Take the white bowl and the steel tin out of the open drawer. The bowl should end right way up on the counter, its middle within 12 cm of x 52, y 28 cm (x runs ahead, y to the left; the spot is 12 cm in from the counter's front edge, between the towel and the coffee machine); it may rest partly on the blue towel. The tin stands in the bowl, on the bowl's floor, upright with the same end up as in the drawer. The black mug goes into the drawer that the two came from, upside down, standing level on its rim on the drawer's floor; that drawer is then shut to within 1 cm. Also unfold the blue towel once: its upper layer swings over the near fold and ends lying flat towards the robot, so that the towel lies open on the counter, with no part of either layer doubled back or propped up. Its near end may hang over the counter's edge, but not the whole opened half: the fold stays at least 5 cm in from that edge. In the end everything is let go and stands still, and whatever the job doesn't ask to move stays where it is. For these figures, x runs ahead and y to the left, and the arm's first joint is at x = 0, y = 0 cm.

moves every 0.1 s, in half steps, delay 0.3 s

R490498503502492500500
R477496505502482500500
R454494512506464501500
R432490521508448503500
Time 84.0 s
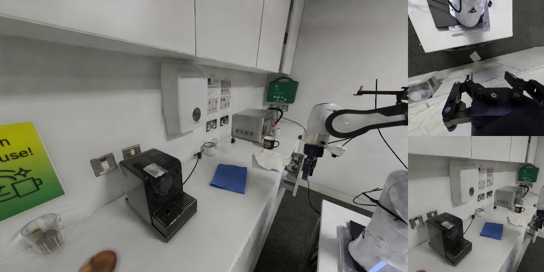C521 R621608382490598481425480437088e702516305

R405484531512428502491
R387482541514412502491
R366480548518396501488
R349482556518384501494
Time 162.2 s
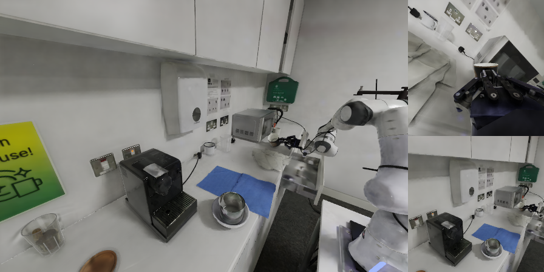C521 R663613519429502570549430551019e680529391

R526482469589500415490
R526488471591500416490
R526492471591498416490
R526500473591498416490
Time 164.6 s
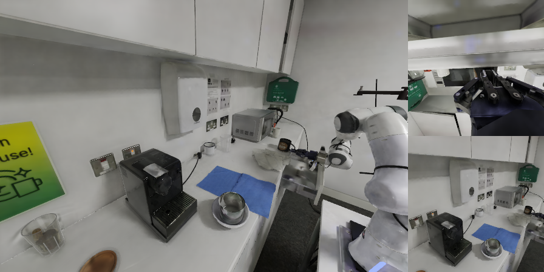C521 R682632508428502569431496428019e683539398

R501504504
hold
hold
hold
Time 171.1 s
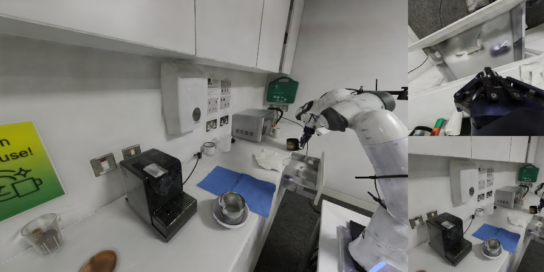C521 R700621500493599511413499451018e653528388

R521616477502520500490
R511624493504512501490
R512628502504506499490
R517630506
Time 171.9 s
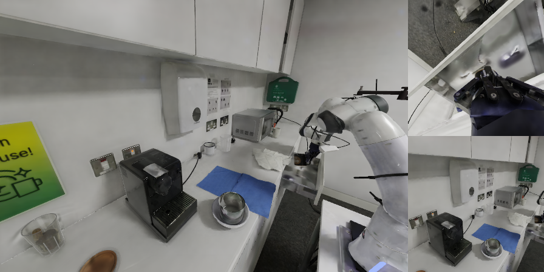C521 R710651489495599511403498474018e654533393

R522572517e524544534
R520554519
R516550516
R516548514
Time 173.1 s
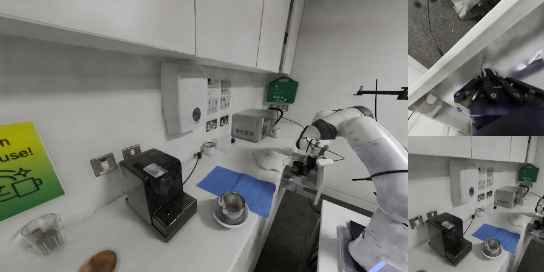C521 R711675488496599512403499475018e657544402

R511510506
R508506503
R504502501
hold
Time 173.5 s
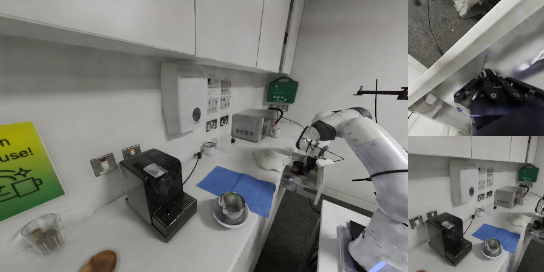C521 R712676489496599513403499474018e657546403

hold
hold
R498498498498500500520
R498498498498500500520
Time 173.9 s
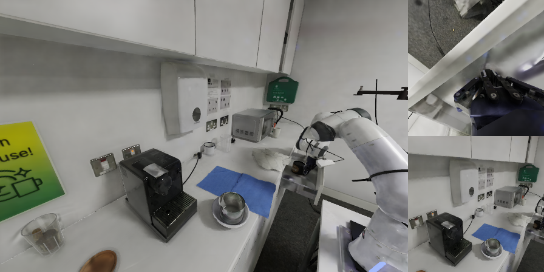C521 R713677489496599513404500474018e658547403

R498498498498500500520
R498498498498502500511
hold
hold
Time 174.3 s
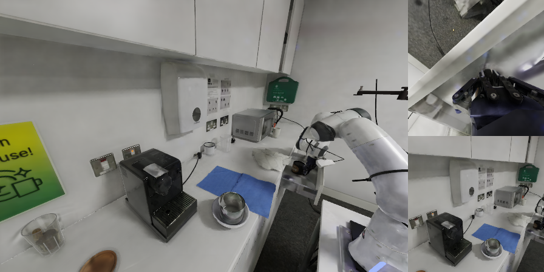C521 R713677490496599513404500474032e658547403

hold
hold
hold
hold
hold
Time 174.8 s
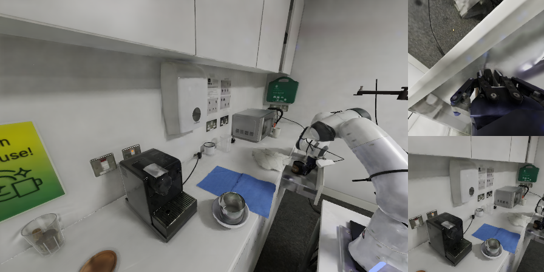C521 R713677490496599513403500474039e658547403

hold
R503480494
R503462492
R505424491501502504500
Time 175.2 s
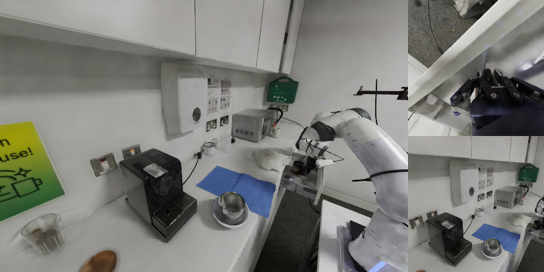C521 R713677490496599513403500475039e657547403

R502392486503504510500
R504352482503512521487
R506324473504518531487
R522334459506528543482
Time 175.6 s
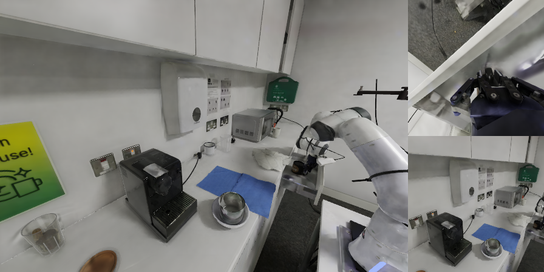C521 R715673490498599512403501475039e657545402

R534354448509536554491
R553408437510544562486
R568448433511548568494
R576480436512552570490e622486479
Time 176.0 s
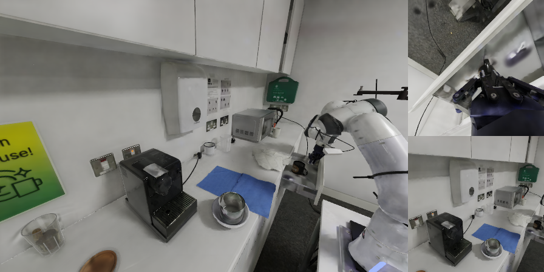C521 R719650489487598513402489485021e661535396

R574496446514552573494e625504487
R564516460516554573492
R560532474516554571500
R544566492513550564500
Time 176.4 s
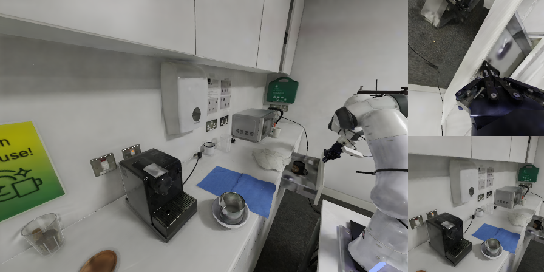C521 R732642477461590522409459509006e676530392

R530594504510544558500
R516602514507536547500
R509600519506532541500
R493578533508524531500
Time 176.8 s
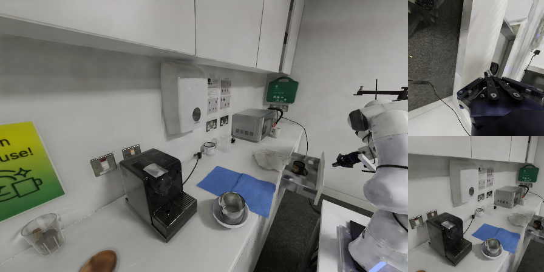C521 R741647469441570540435430528000e693535392

R481558546507518523500
R470532556506512513500
R463514563507508507500
R461502563506506503500
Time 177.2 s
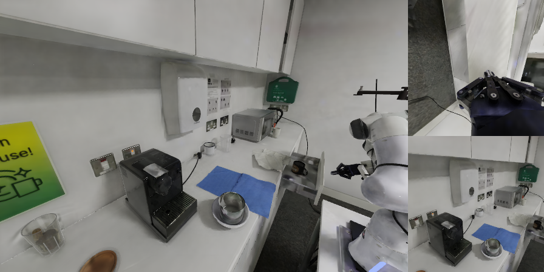C521 R741662468435558549453419535000e702545395

R463500560504506499500
R454500566504508499500
R441500575504508499500
R419498590504508499500
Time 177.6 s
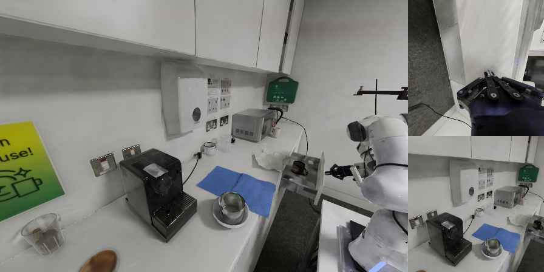C521 R735666474433553551460415535000e702549398

R401496601504506499500
R390494608504506499500
R386492609506506501500
R388490606506506501500e460492509
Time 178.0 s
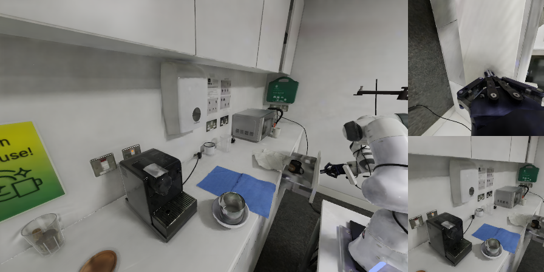C521 R728667481434554552459416536000e698549400

R395490602504506501500
R402490595504506501500
R406490592504508501500
R418490583504508501500
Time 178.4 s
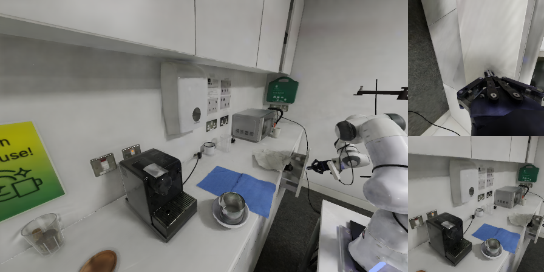C521 R712668495433554551459416535000e691550403

R424490578504506501500
R440492566506506501500
R454496556506506501500
R467498548504506501500
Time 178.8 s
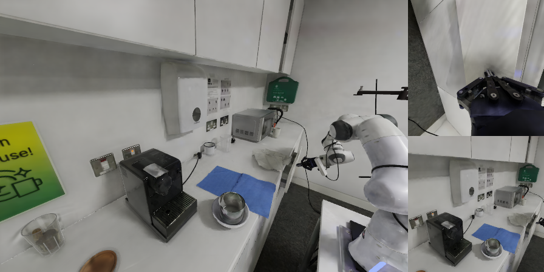C521 R699667506434555551459416536000e685550404

R474500543504508501500
R478500539504508501500
R478500541504508501500
R483500536504508501500
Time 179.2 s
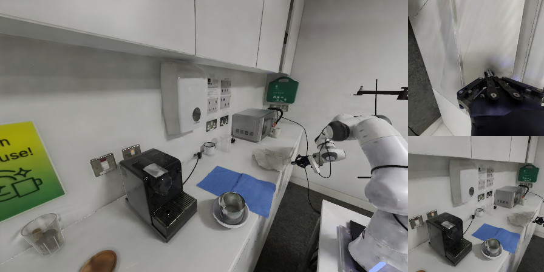C521 R691666511434554551458416535000e682551405

R487500533504508501500
R492500527504508501500
R494500525504508501500
R497500524504508501500
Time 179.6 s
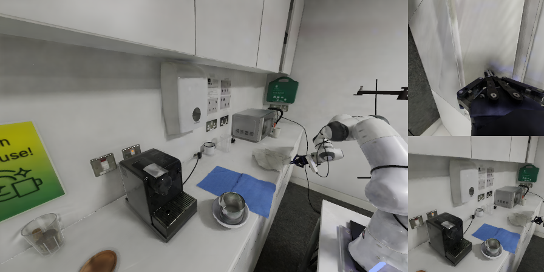C521 R689666513434554551459416535000e681552406

R495500520504506501500
R493500519
R492498517
R490498515
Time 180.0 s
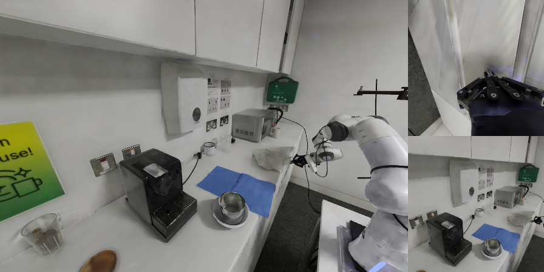C521 R689666514434554552459416536000e681552406

R490496513
R490496513
R502496502504500503514
R516494490
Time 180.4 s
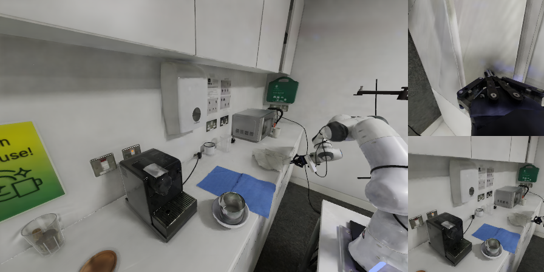C521 R690667515435554554459416536000e681552406

R532488476504500503508
R546478462
R553470451504498503515
R559462440504496501517
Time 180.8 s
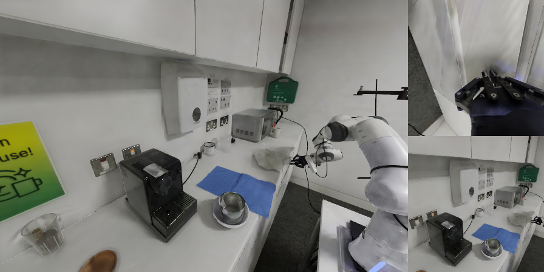C521 R691668515436555554460416537014e682553406

R556454433504496501530
R551450426502494500520
R543448423500494500533
R541448421500494500526
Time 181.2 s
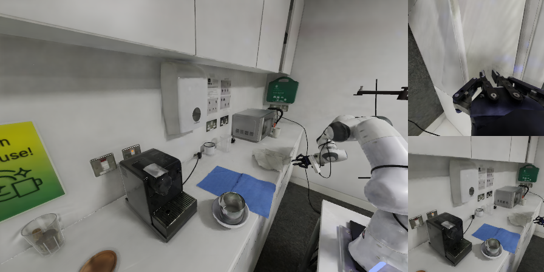C521 R698666513437553556461416537027e684552405

R539448421500494500533
R540448419500494500524
R535454424500494500523
R528458427502494500514
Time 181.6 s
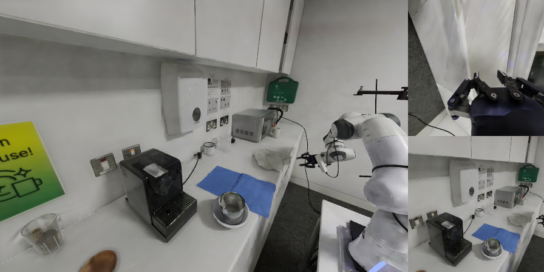C521 R705661508437553556461415536060e687548403

R517468438502494500506
R505476446502494500500
R498482453500494502500
R496486457500494502500
